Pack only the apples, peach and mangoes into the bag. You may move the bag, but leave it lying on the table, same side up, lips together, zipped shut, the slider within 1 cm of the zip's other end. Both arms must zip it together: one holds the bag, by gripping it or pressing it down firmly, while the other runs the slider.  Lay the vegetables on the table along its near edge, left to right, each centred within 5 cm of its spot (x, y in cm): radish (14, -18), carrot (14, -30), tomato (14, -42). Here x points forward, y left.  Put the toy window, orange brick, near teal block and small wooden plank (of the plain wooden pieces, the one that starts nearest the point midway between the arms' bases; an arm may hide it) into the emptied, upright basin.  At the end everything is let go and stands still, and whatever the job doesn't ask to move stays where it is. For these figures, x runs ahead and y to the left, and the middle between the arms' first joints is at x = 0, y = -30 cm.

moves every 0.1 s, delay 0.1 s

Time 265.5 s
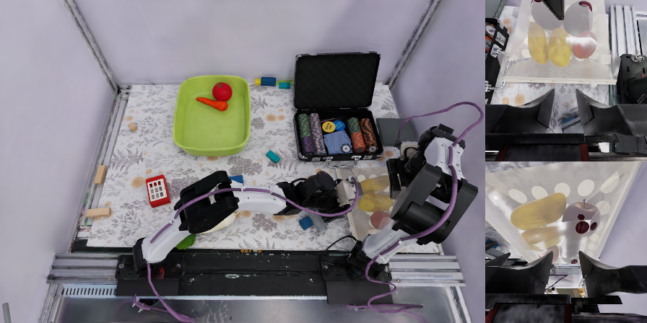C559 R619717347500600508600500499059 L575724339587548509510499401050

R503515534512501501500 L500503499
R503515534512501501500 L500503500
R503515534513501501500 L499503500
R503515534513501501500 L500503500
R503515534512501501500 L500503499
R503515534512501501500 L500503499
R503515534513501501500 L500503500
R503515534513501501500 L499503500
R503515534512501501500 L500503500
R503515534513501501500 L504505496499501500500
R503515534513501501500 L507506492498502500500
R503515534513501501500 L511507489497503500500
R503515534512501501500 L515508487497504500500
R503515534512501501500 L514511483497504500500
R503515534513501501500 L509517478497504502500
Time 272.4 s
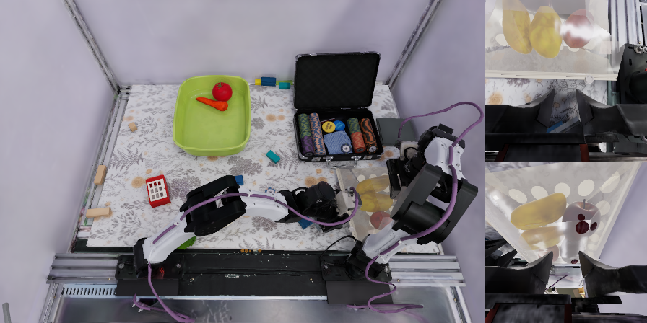C559 R619717348500600508600500499059 L575733334585552505510494401050

R503515533513501501500 L515479504502502495500
R503515533513501501500 L512479504502502495500
R503515534513501501500 L509479503502502496500
R503515534513501501500 L509479503502502496500
R503515534513501501500 L509478503502502495500
R503515534513501501500 L509479503502502495500
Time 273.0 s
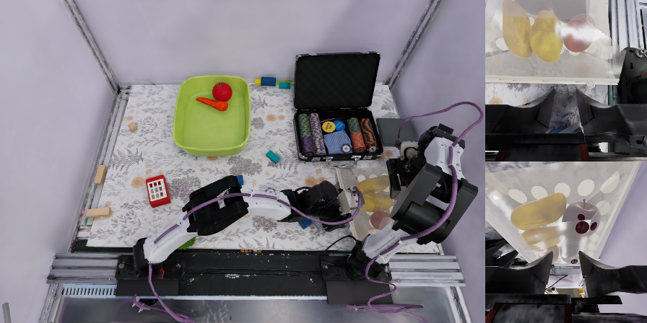C559 R619717348500600508600500499059 L577733335586551505509494401050

R503515533513501501500 L508480503502502495500
R503515533513501501500 L507482503501502496500
R503515534513501501500 L504487502501501497500
R503515534513501501500 L502490502
R503515533513501501500 L502491501
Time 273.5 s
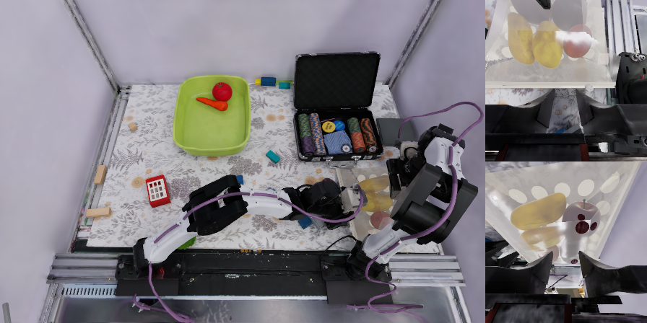C559 R619717348500600508600500499059 L579730335587550504507495400050

R503515534513501501500 L502491500
R503515533513501501500 L502492500
R503515533513501501500 L502492500
R503515533513501501500 L502492500
R503515534513501501500 L502492500
R503515534513501501500 L502492500
R503515533513501501500 L502492500
R503515533513501501500 L502493500
R503515533513501501500 L502493500
R503515533513501501500 L502493500
R503515534513501501500 L501493500
R503515534513501501500 L502493501
R503515533513501501500 L501494501
R503515533513501501500 L501494501
R503515533513501501500 L501492499
R503515533513501501500 L501490497
R503515533513501501500 L502491493
R503515533513501501500 L502492490
R503515533512501502500 L502497489
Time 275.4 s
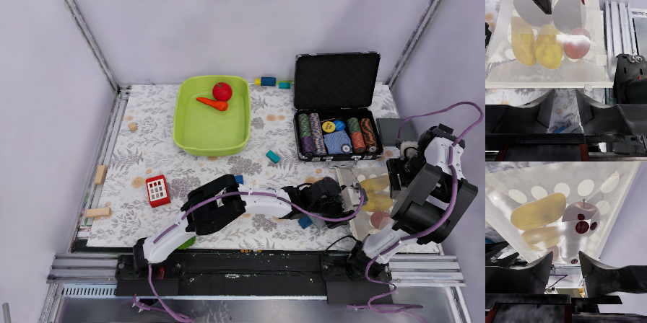C559 R619717348500600508600500499059 L579727335588548504507495400050

R503515533512501502500 L500506484
R503515533513501502500 L496519480498500505500
R503515533513501501500 L493528479497499507500
R503515533513501501500 L492530480497499508500
R503515533513501501500 L491530481498498508500
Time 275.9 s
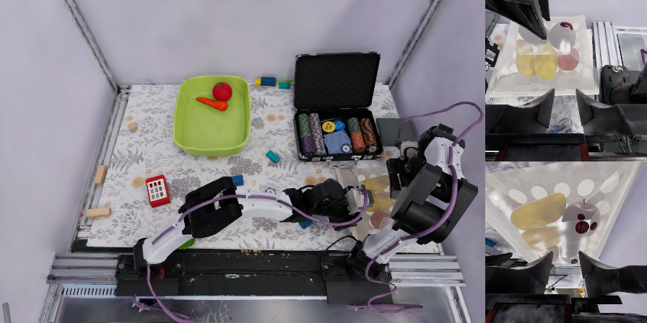C559 R619717348500600508600500499059 L583720331591542503505497400050

R503515533513501501500 L490531482498498508500
R503515533513501501500 L489531484498498508500
R503515533513501501500 L489531486498497508500
R503515533513501501500 L489530488498497508500
R503515533513501501500 L489529489498497508500
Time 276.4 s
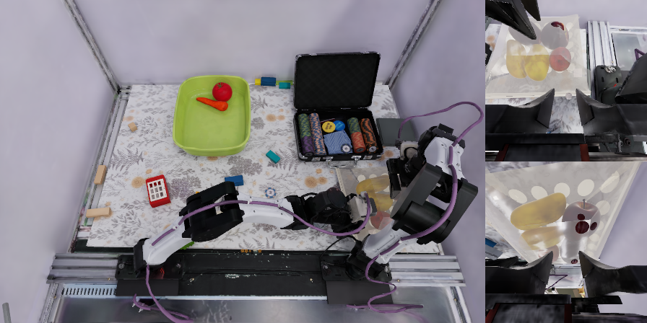C559 R619717348500600508600500499059 L584721325591542503505497400050

R503515533513501501500 L489528488498498508500
R503515533513501501500 L489529489498498508500
R503515533513501501500 L488529492498498508500
R503515533513501501500 L488529494498498508500
R503515533513501501500 L488530496498498509500
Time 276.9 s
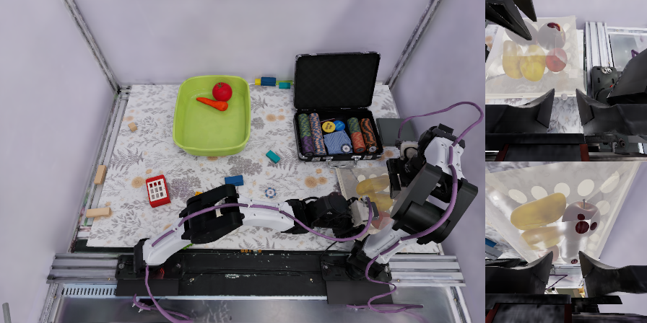C559 R619717348500600508600500499059 L584721323591542503505497400050

R503515533513501501500 L488530497498498509500
R503515533513501501500 L488529497498498508500
R503515533513501501500 L489528497498498508500
R503515533513501502500 L490525497498499507500
R503515533513501501500 L495517498499500505500
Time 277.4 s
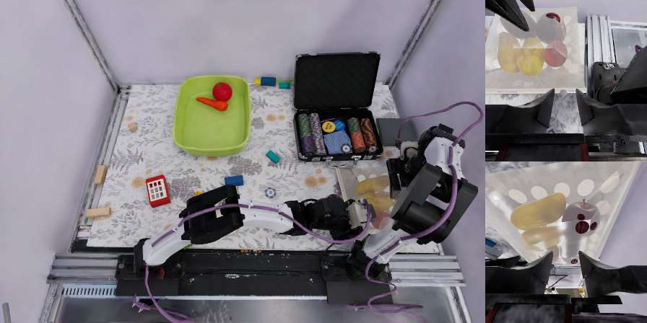C559 R619717348500600508600500499059 L582724322589545504507496400050

R503515533513501501500 L497513499499500504500
R503515533513501501500 L497511500499500503500
R503515533513501501500 L498510500
R503515533513501501500 L499508500
R503515533513501501500 L500508500
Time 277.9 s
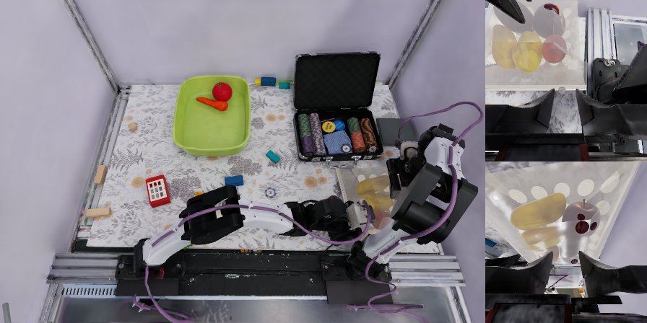C559 R619717348500600508600500499059 L581726322588547504507495400050

R503515533513501501500 L500508500
R503515533513501501500 L500507500
R503515533513501502500 L500506500
R503515533513501501500 L500504500
R503515533513501501500 L500504500
R503515533513501501500 L500503500
R503515533513501501500 L500503500
R503515533513501502500 L500503500
R503515533513501501500 L500503500
R503515533513501501500 L500503501
R503515533513501501500 L500503501
R503515533513501501500 L500502504500500500460
R503515533513501501500 L500501507500500500460
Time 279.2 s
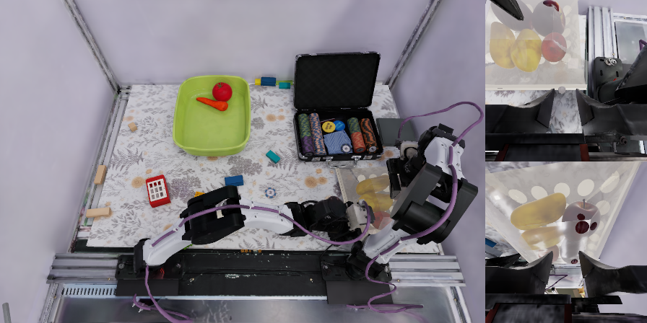C559 R619717348500600508600500499059 L581727322588548505508496400045

R503515533512501502500 L500500506500501500469
R502515532512501502500 L500496503500501500494
R502515532512501502500 L501496502500501500494
R502515532512501502500 L501496500500502500494
R502515532512501502500 L501496500
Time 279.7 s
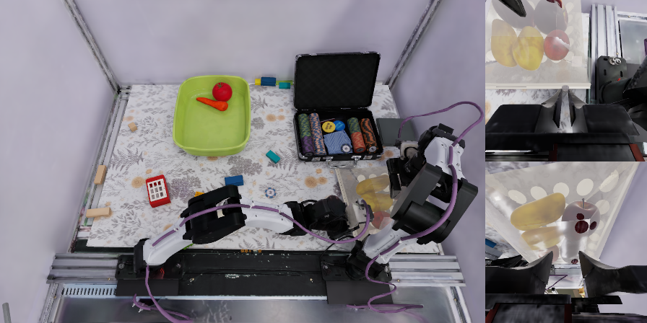C559 R619717348500600508600500499059 L581728323588548505509496400015

R502515532512501502500 L501496500
R502515532512501502500 L501496500
R502515532512501502500 L501496499
R502515532512501502500 L501496499
R502515533512501502500 L501497499
R502515532512501502500 L501497499
R502515532512501502500 L501497498
R502515532512501502500 L501497499
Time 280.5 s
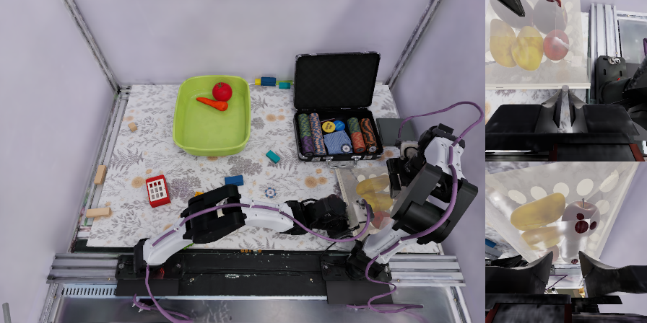C559 R619717348500600508600500499059 L581728323587549504508495400015

R502515532512501502500 L501497499
R502515532512501502500 L501497500
R502515532512501502500 L501497500
R502515532512501502500 L501497500
R502515532512501502500 L501497500
R502515532512501502500 L501497500
R502515532512501502500 L500497501
R502515532512501502500 L500497501
R502515532512501502500 L500498501
R502515532512501502500 L500498500
R502515532512501502500 L500498501
R502515532512501502500 L500498501
R502515532512501502500 L500497501
R502515526512501502500 L500497500
R502515520512501502500 L500497500
R502513515512501502500 L500496501
R502511509512501502500 L500495501
R501506507511500502500 L500495501
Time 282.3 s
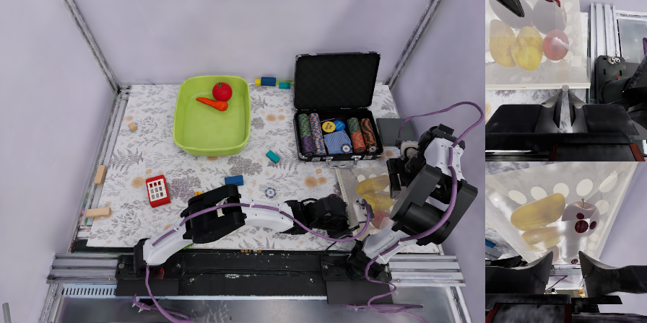C559 R619717348501599510600499499059 L581728323587549504507495400015

R501501504509500502500 L500494500
R501499506507500502500 L500494502
R501497507506500502500 L500493503
R501497511505500501500 L500493507
R501497515505500501500 L500493510500501499490
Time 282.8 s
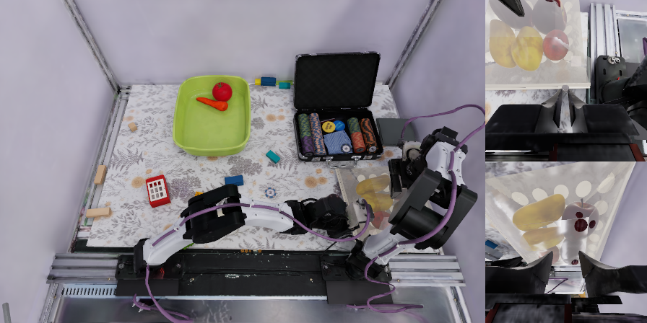C559 R619717348500599514600500498059 L581728323587549504507495400015

R501497519505500501500 L500493514
R501497524505500501500 L500493517500502499490
R501498525505500501500 L500493518
R500498525505501501500 L501493518500501499490
R501500521505501501500 L502494513
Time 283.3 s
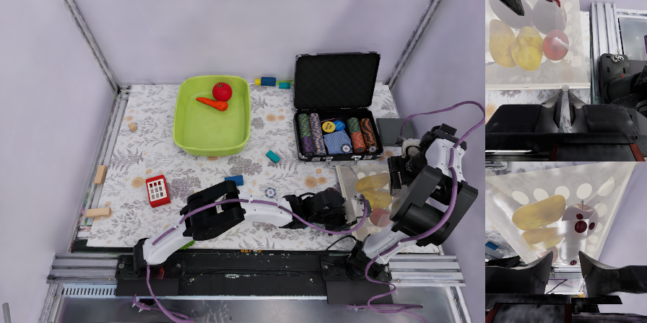C559 R620717351500599515600500500059 L580728327587549501504495400015

R501503519505502501500 L503494508
R502506518505502501500 L504494505
R502508518505502501500 L504494504
R502510519505501501500 L505494504
R502513520505501501500 L505494504
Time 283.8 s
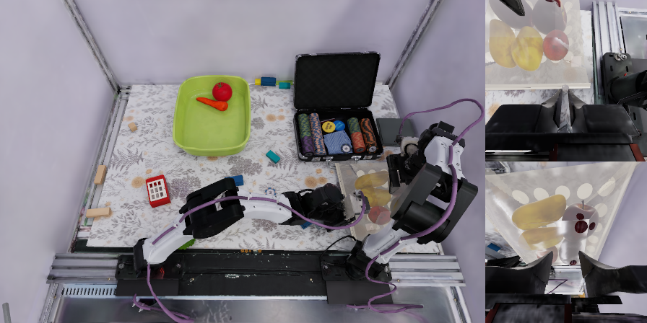C559 R619717352500599514600501499059 L579727328587549500503495400015

R502515521506501501500 L505494503
R502517522506501501500 L504494503
R502517521506501501500 L504494503
R502517521506501501500 L504494503
R502516521506501501500 L504494503
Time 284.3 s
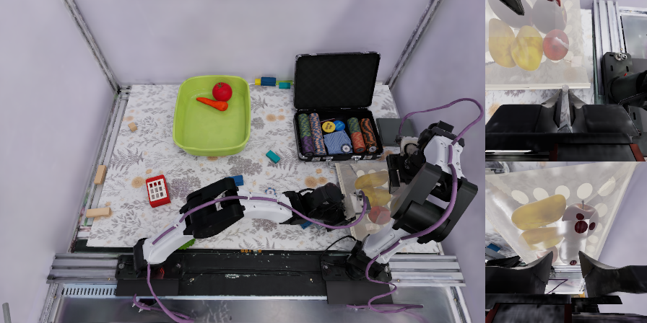C559 R619717352500599514600500499059 L579727329587550500503495400015

R502516521506501501500 L504494502
R502516521506501501500 L504494502
R502517521506501502500 L504494501
R502516521506501502500 L504494501
R502516521506501502500 L504494501
R502516521506501502500 L503495501
R501516521506501502500 L503495500
R501516521506501502500 L503495500
R501516520506501502500 L503495500
R501516520506501502500 L503495500
R501516520506501502500 L503495500
R501516520506501502500 L503495500
R501516520506501502500 L503495500
R501516520506501502500 L502495500
R501517520506501502500 L502495500
